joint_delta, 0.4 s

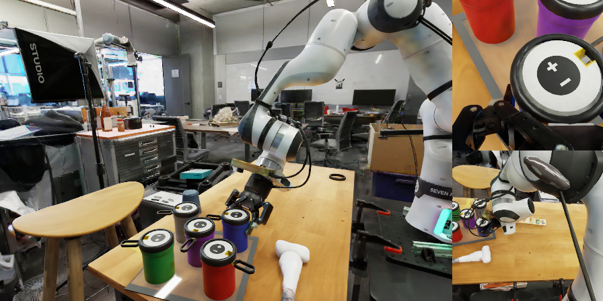R joints 10 29 15 -126 103 154 32, 508 303 60, 22 67 -71, 95 -31 0, 76. Camera 251 832 426, 46 -86 -23, -88 -48 -1

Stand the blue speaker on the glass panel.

R501499496499491495504507
